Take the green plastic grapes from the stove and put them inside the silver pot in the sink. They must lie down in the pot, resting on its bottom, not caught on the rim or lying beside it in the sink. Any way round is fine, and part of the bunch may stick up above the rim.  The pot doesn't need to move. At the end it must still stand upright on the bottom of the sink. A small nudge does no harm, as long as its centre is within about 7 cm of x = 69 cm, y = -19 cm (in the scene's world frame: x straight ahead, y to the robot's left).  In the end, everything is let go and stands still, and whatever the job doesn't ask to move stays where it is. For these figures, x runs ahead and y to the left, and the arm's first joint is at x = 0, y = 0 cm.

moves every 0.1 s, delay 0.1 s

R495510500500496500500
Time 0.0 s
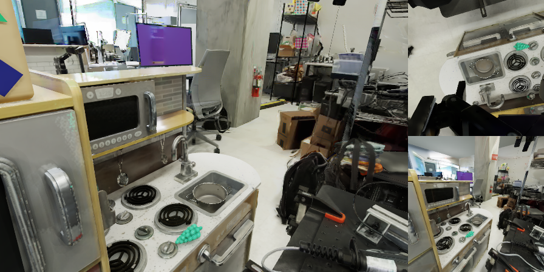C521 R552488376493599516421504439084e631419271

R490520501500492499500
R483532502499487499500
R479541503499483498500
R480538504499484498500
R479539505499484499494
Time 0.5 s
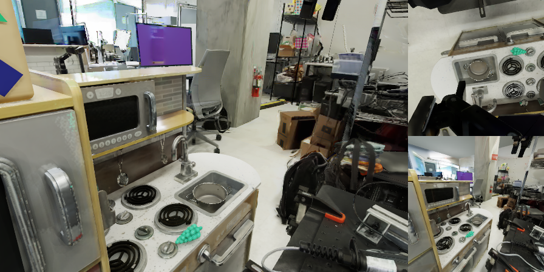C521 R547498375494599514429505430084e629418274

R478539506499483499494
R477541506499482499495
R475543506499481499500
R474544506499480498500
R474544506499481498500
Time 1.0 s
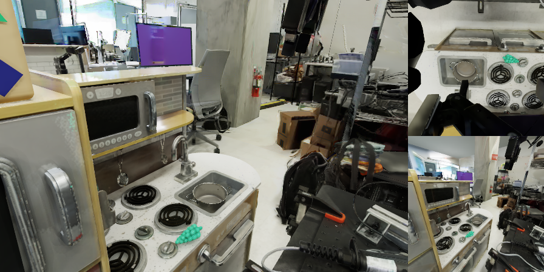C521 R540512376493599512446506416078e622415283

R474544506499481499500
R474544506499481499500
R474544505498481499500
R473544505498481499494
R472544506498481499494
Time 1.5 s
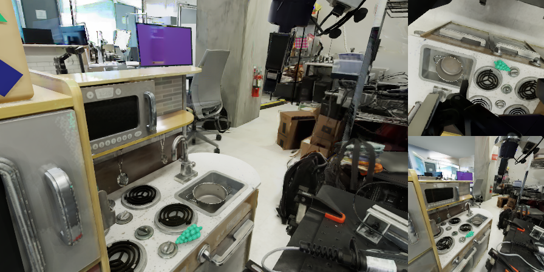C521 R532529377494599509467507406077e612414294

R471543507498481499494
R470543509498481499500
R469543510499481499500
R469543511499482499500
R469544511499482499495
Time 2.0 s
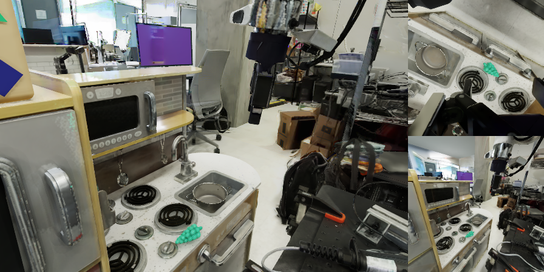C521 R523544376494600506489506401071e599415304

R469544511499481498495
R469544510499481498500
R468544510499481499500
R467545509499481499500
R467545509499482499500
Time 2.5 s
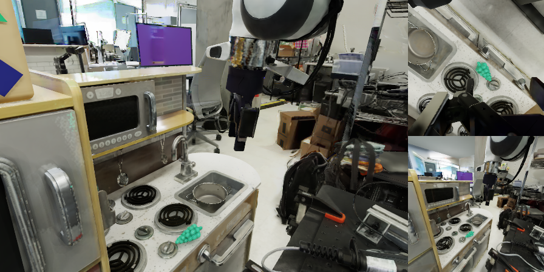C521 R515560377496600504512504401066e584421314

R468546509499482499500
R468547509499481499500
R469547510499482500500
R470548511498482500494
R471548511498482500494
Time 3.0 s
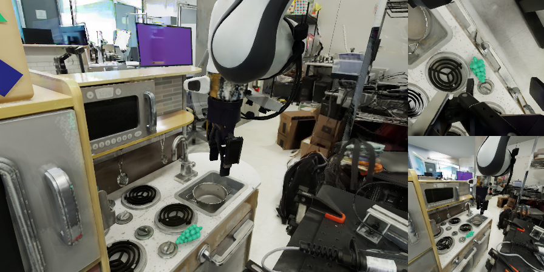C521 R507576377499600502535502406065e571430322

R472548512498482500494
R473549511499481500500
R473550511499481500500
R475549511500481500500
R480536511500486500500
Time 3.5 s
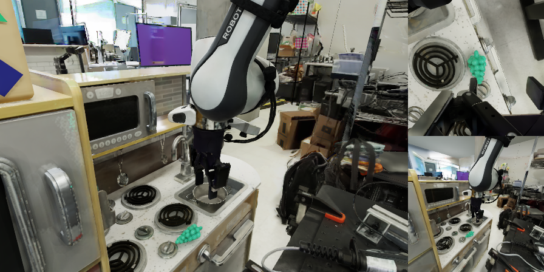C521 R500593378501600500554499416059e561441330

R483532511500490501500
R485527511500494501500
R486525510501495501500
R487523509501496501500
R488519508501497502500
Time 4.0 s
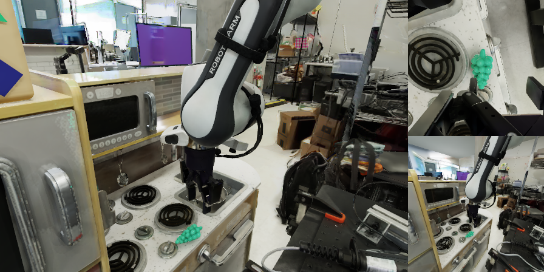C521 R497603379502600499561498420059e556450334

R489516507500497502500
R491514507
R491512507
R492512507
R492512507
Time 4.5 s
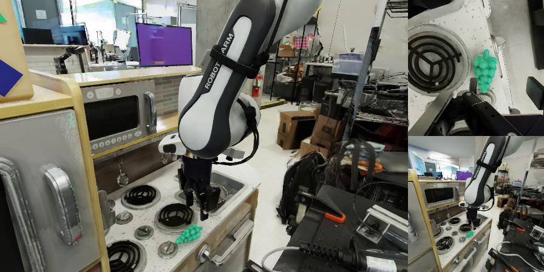C521 R496608379502600499561498421059e554454336

R493512506
R493509506
R493506506
R493503506
R493502506
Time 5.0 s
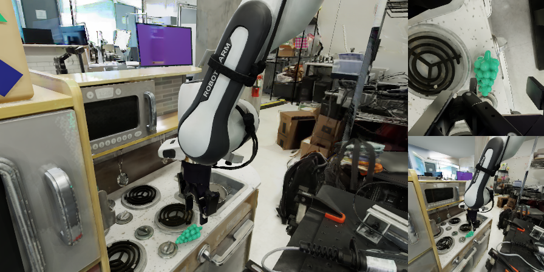C521 R495610379502600499562498421059e553456337

R495501505
R497501504
R499501502
hold
hold
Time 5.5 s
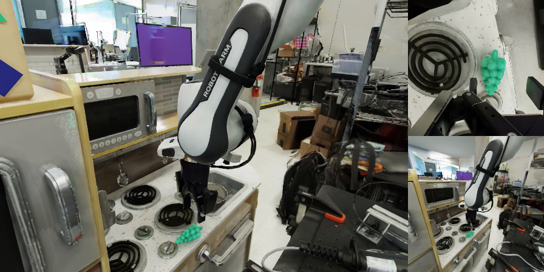C521 R494611381500600499563499422059e553457338

hold
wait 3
R500510500501502500500
R498520500
R498529500501504499500
R497533501501505499500
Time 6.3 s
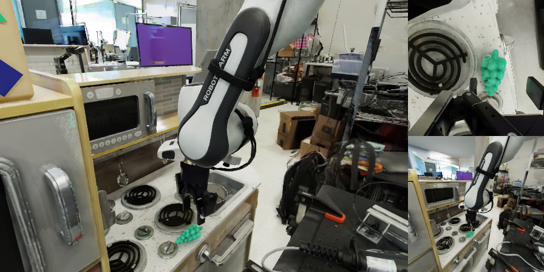C521 R494614380500600499563499422059e552460339

R496531501501505499500
R496524502501505499500
R496519503501504499500
R496515503501504500500
R496512503501504500500
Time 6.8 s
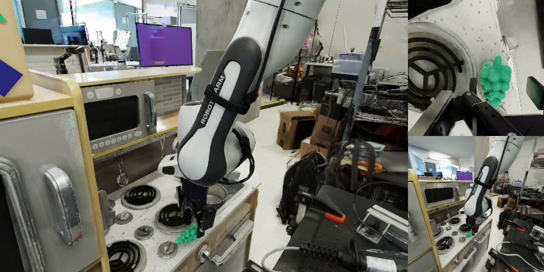C521 R494623380500600499561499420059e550467341

R497511502501504500500
R498510502501504499500
R498510502501504499500
R498510502501504499500
R498508502501504499500
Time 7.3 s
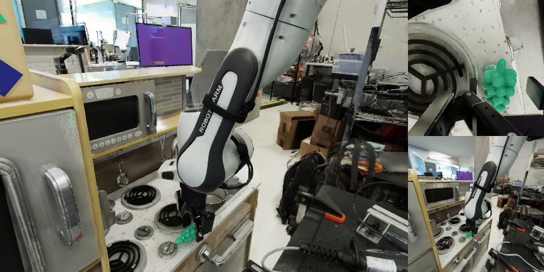C521 R493627380500600499560499420059e549470341

R498505501502504499500
R499503501502503499500
R499501501502503499500
R499501502502503499500
R499501502501503499500
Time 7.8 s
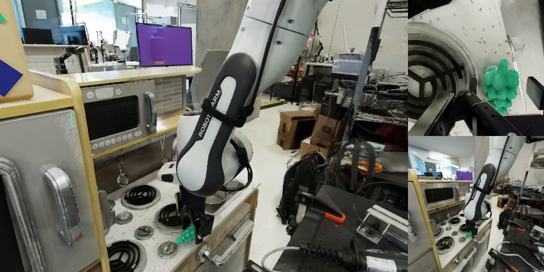C521 R493628380500600499559499419059e549471341

R500501502501502499460
R500501501501502500460
R501501501501501500460
R501500500500501500460
R501500500500500500460
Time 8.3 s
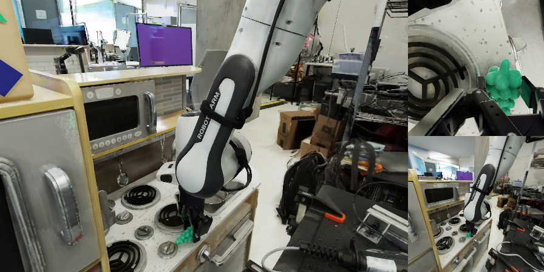C521 R493628381501600500557500418041e548471340

R501500500499500500460
R501500500499500500460
hold
hold
hold
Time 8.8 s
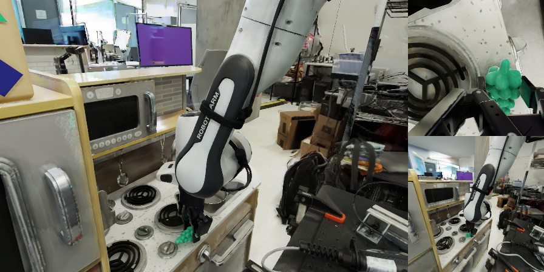C521 R493628381501600500557500418041e548471340

hold
hold
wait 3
R501490501
R501481502
R504468512500501500490
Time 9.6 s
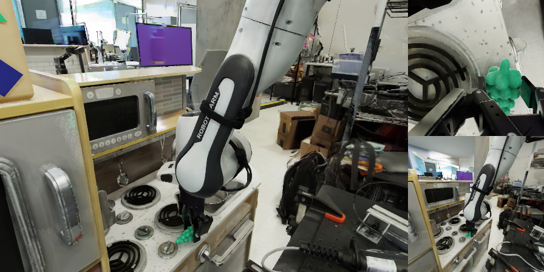C521 R493628381500600500557500418041e549470341

R506457521
R510456530499503500490
R514459536499503499490
R516466537499503499490
R514476538499503499490
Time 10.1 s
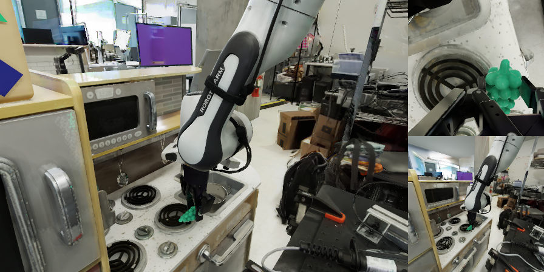C521 R496616394500600501554501416041e553466343

R512483539499503500490
R511487539499503500490
R509491541499503500490
R508495543499503500490
R506500543499503500490
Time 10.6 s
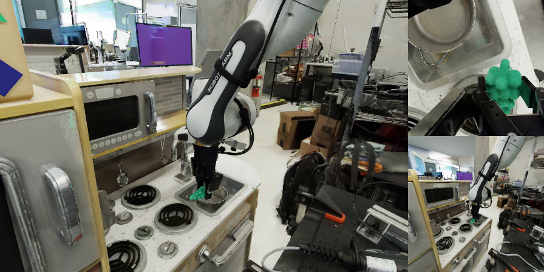C521 R502611410501600501551500414041e559466349

R506504544499503500490
R505508545499503501490
R504509544499503501490
R500508532
R498509527499502501490
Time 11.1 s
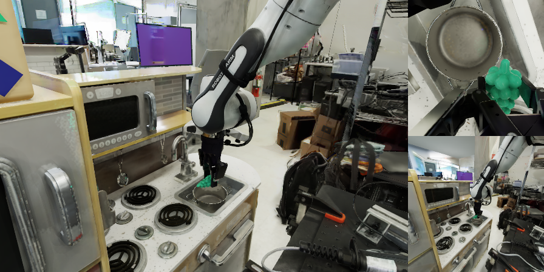C521 R507613426501600500548500412041e562472354

R496509523
R495509521499502501490
R496508520
R496506517
R495506513
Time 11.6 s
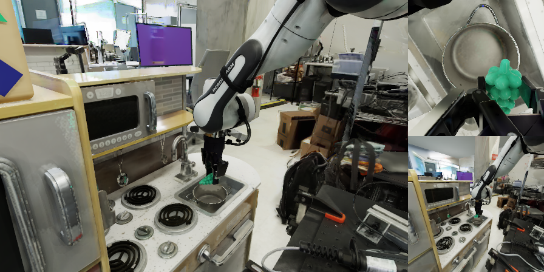C521 R508616434501600500546500411041e563479357

R495506510
R494507508
R494507507
R494507507
R495506506
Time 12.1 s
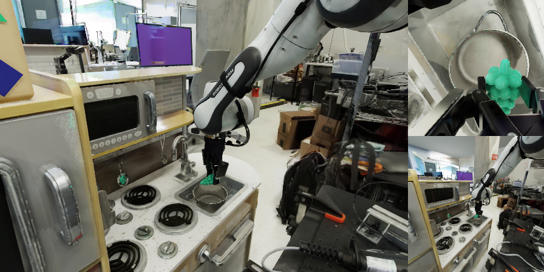C521 R509619437501600500546499411041e563484359

R495503504
R494501503
R494499502
R494498501
R494498500
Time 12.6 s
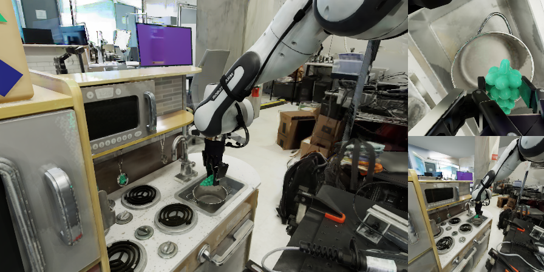C521 R509620438501600500546500411041e564486359

R494498500
R495498500
R497499500
hold
hold
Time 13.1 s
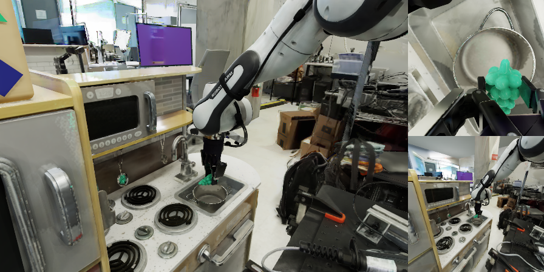C521 R507620438500600499546499411041e564487359

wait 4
R501510501
R502520502
R502534503
R502540504501501500490
R501539505
R499535506
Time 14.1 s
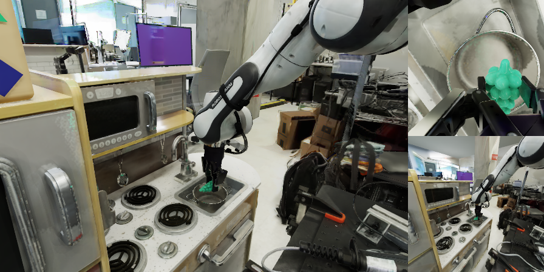C521 R509630437501600498545498411041e564494360

R497528507
R496522508
R496517508
R496514507
R497509505
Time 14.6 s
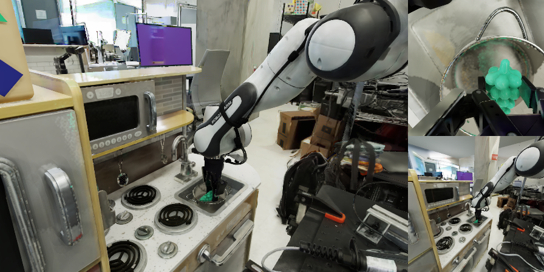C521 R509638438500600499545499411041e564504359

R498509504
R498508503
R498509503
R499510503
R499508502
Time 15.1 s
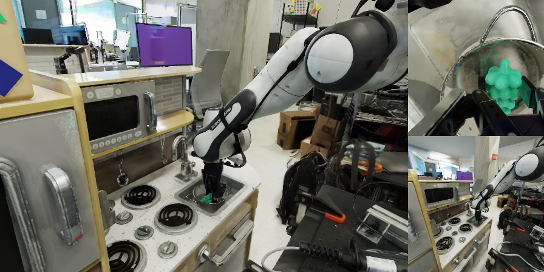C521 R509641438500600499545499411041e564508359

R499505502
R498502502
R498500502
R498500502
hold
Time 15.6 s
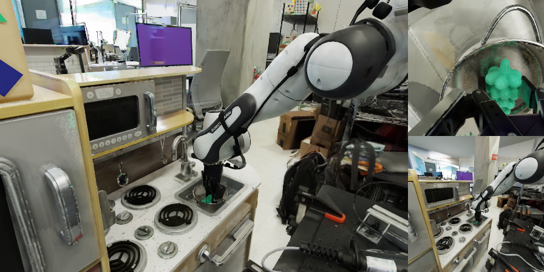C521 R508642438500600499545500411041e565510359

hold
hold
hold
hold
R501500500500500499514
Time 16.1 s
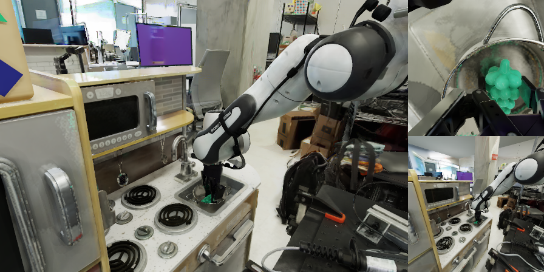C521 R508643439500600500545500411041e565511358

R501499500500500499510
R500499500500500499510
R500500500500500500505
hold
hold
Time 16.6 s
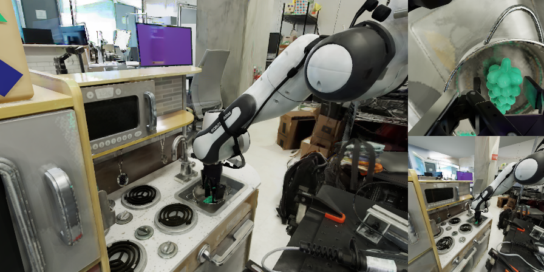C521 R508643439500600500545499411051e564508359

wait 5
R500486500
R500472500
R502450498500500500515
R505432495500500499515
R511419489499500499531
R516412483499501499522
R518434480498501499518
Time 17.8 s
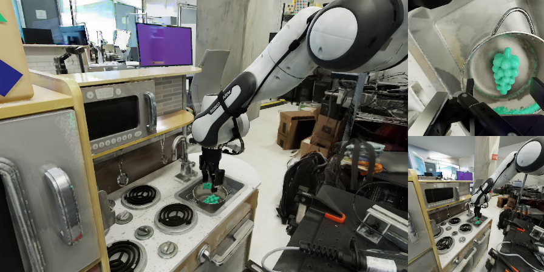C521 R506623442500600501545501411071e564495360

R523443476498501499513
R525451473
R522466476
R517476481
R513486485
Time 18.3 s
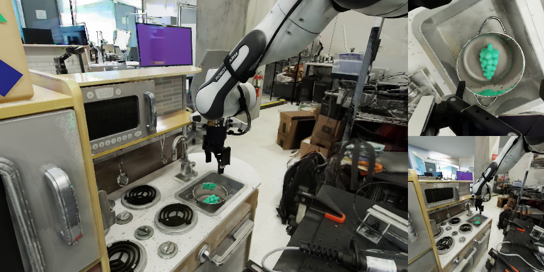C521 R510607438501600499545499411084e566476359

R511493488
R509495491
R508495493
R508495492
R507498491
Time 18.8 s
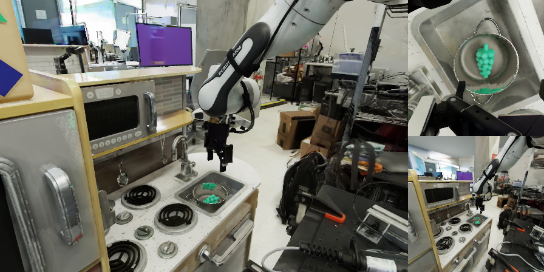C521 R511605437500600500545500411084e567472358

R506501491
R504504494
R502504497
R500504500
R499502502
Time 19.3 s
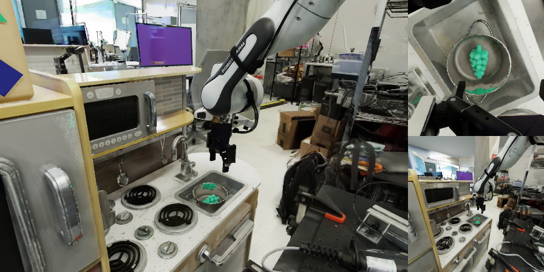C521 R513605434501600499545499411084e568469357

R499501503
R498501503
R499501503
R499501503
R499501503
R498501503
R498501502
R499502502
R499502501
R499503501
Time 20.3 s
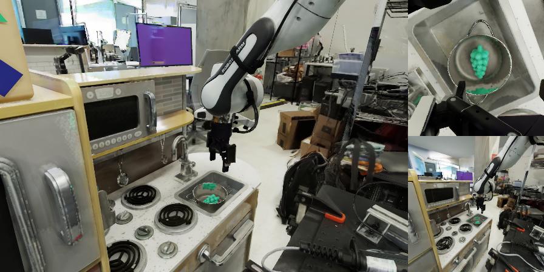C521 R513605435501600500545499410084e568469357

R499502501
R500502500
hold
hold
hold
hold
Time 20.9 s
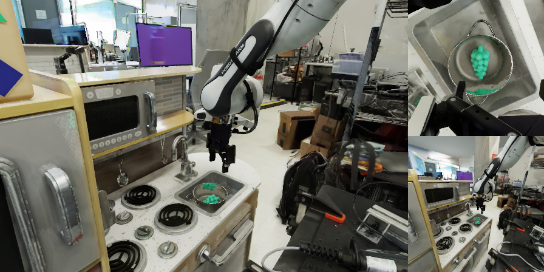C521 R513606435501600500545499410084e568470358

hold
hold
hold
hold
hold
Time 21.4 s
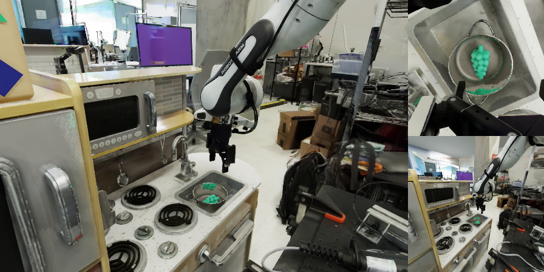C521 R513606435501600500545499410084e568470358

hold
hold
hold
hold
hold
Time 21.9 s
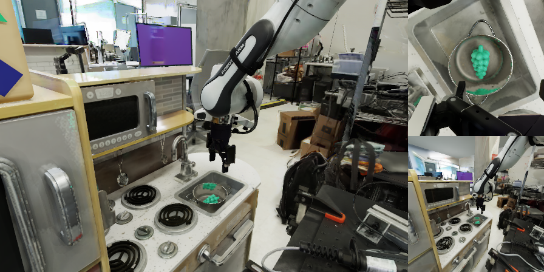C521 R513606435501600500545499410084e568470358

done
